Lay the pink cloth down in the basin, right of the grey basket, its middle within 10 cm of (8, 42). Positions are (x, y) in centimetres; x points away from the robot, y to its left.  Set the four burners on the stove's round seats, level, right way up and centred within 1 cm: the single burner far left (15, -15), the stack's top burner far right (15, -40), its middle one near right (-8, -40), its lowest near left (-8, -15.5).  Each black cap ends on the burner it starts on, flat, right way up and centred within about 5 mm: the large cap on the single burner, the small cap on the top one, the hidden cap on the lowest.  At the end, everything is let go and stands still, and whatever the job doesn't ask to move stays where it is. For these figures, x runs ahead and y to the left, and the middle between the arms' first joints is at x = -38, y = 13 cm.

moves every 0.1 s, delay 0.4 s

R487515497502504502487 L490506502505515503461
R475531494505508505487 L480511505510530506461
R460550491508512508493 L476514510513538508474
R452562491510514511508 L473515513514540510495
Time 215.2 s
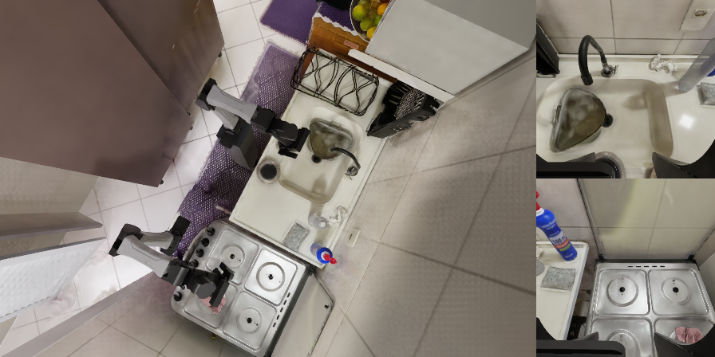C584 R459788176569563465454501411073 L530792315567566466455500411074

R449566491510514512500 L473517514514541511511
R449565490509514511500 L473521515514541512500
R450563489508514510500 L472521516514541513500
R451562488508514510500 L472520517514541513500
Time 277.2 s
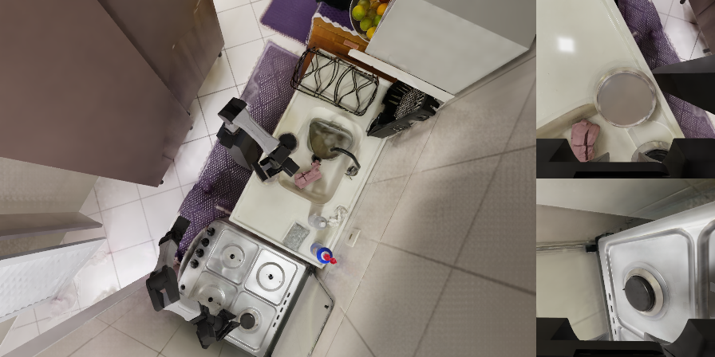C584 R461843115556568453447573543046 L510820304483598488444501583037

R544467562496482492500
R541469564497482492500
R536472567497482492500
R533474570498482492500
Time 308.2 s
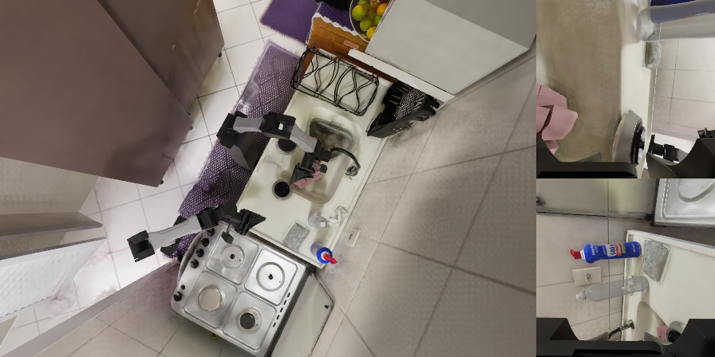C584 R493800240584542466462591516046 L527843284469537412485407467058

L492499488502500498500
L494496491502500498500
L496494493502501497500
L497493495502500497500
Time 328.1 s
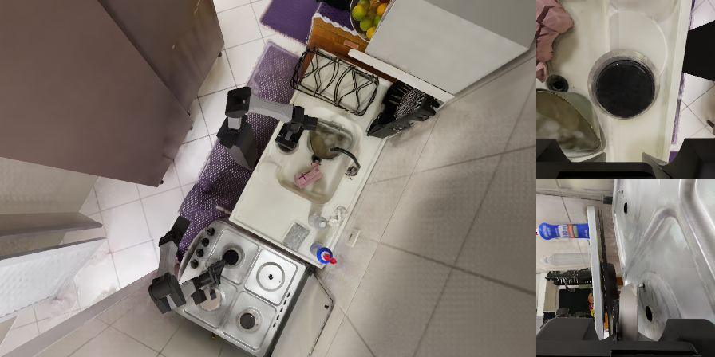C584 R444856185589526537476597490023 L531830351498600495411501545047

R498515496496501507500
R498520495495501511500
R499523495494501513500
R500521496493500512508
R500522495492500513500
R500522496492500513500
R500521495491500512500
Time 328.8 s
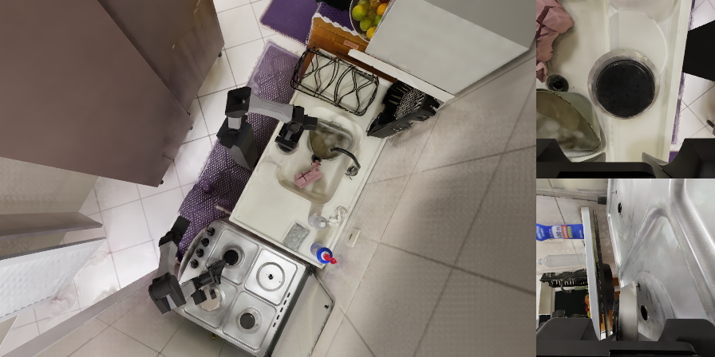C584 R444858184589529536473596490024 L531830351499600495411501545047

R499520493491500511508
R498520492491501510500
R498519492491501510500
R498519492491501510500
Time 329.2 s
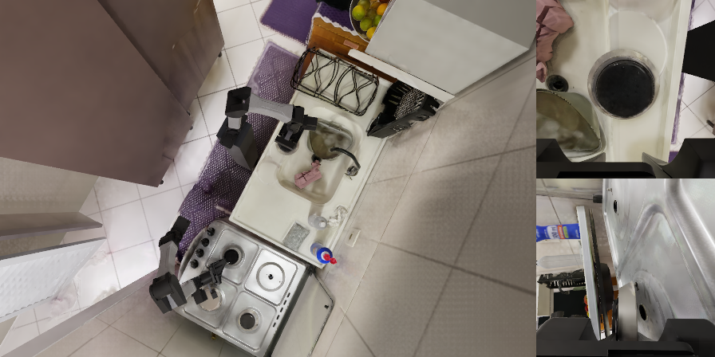C584 R444858185587531537470595491025 L531830351498600495411501545047

R498518493492501509500
R498516493492501508508
R498515493493501508500
R498513494494501507500
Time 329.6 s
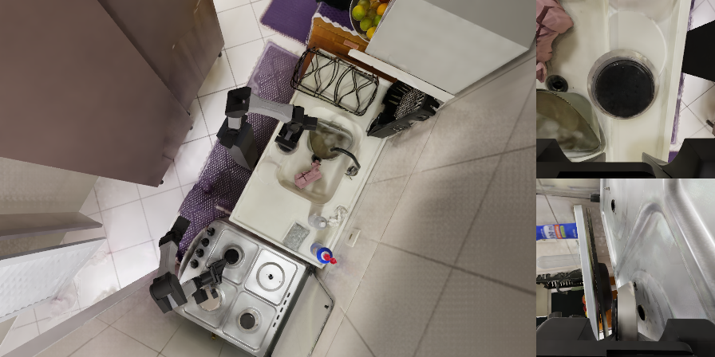C584 R444859185587533537468594490026 L531830351498600495411501545047

R497511495495501506508
R498510495496501505500
R498508496497501504500
R499505498498500502508
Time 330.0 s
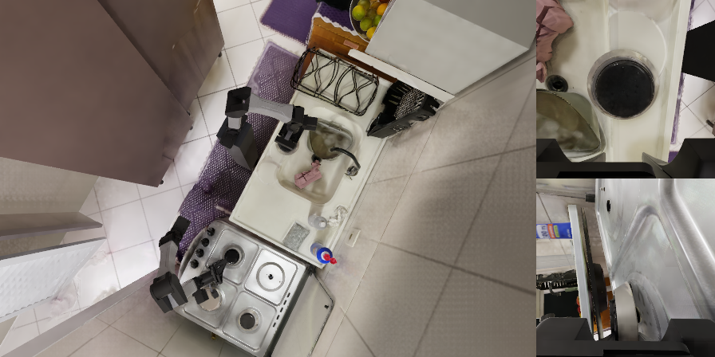C584 R445861185586536536466593487028 L531830351498600495411501545047

R499504498
R499503499
R499501501500500500508
hold
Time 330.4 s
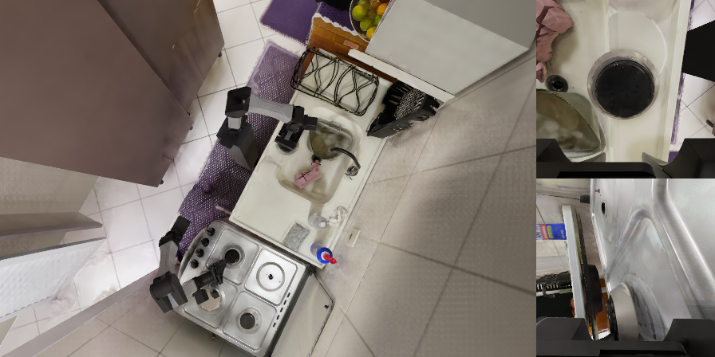C584 R444862184585540535463592485031 L531830351498600495411501545047

R499499502501500502523
R498498502501500504523
R498497502500501507518
R495504501499502511500
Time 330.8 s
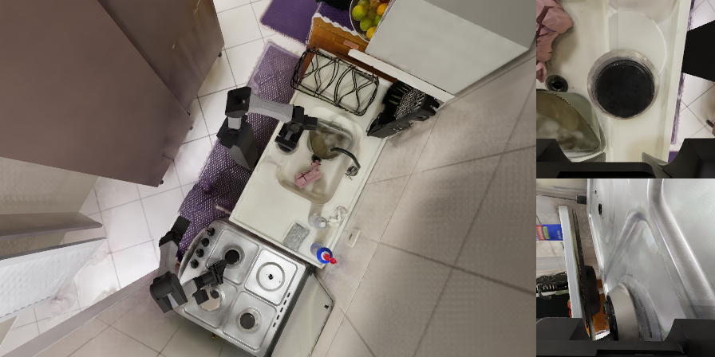C584 R444863184584542534461591484032 L531830351498600495411501545047

R495504501498502513500
R494503502497502514500
R493502503497501513500
R492501503497500512500
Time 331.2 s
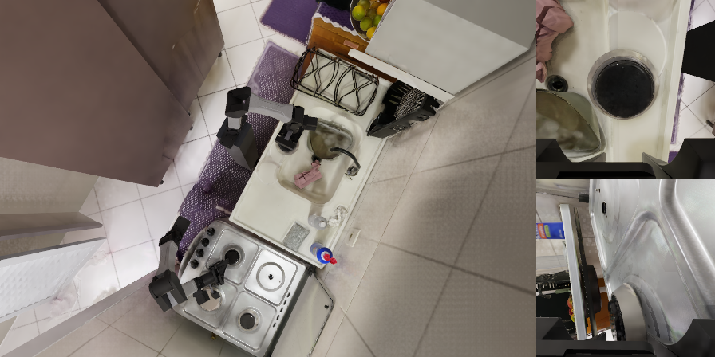C584 R445861184583543535461591483052 L531830351498600495411501545047

R489500503499500510500
R486499503501500508500
R483497504504500507500
R480495505505501506500
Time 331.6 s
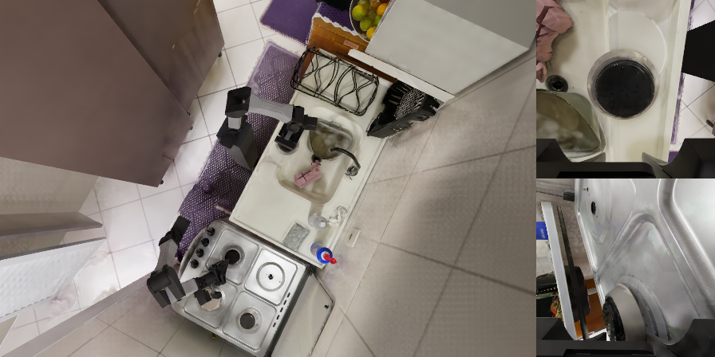C584 R445862183577555532450583477052 L531830351498600495411501545047

R479489507507501506496
R480481510508501506500
R489466513509501502500
R496453512509501498500
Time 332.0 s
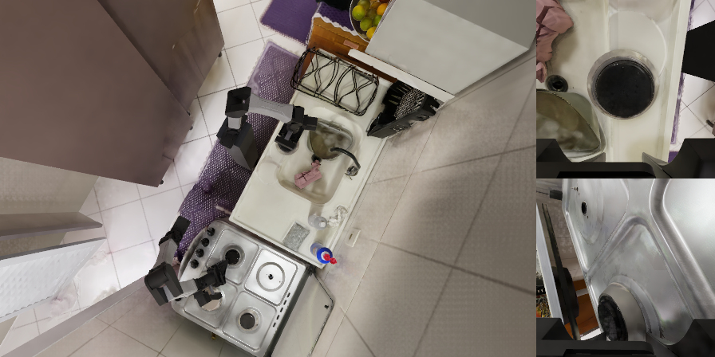C584 R442862182572564529443577472052 L531830351498600495411501545047

R504447509508501494500
R508447507507501491500
R510455510509501490500
R510463514510500490500
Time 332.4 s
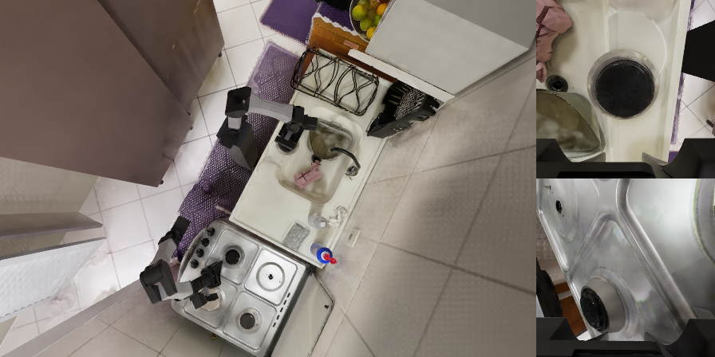C584 R434862180562575525431566470047 L531830351498600495411501545047

R511471516512500490500
R511476516512500489500
R512477515512501488500
R513478514511501488500
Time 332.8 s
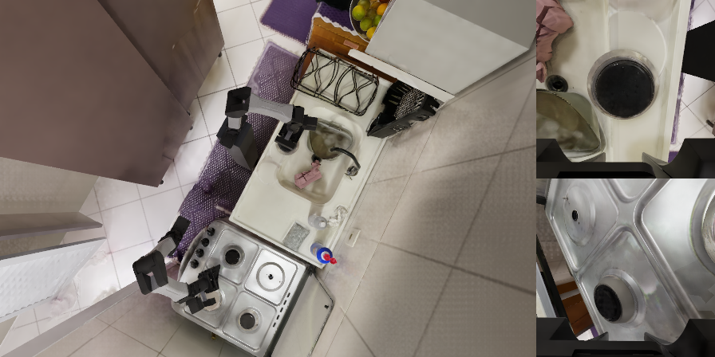C584 R433852177560578520430563466047 L531830351498600495411501545047

R514478513511501488500
R514478513510501488500
R514478512510501487500
R514479510509501487500
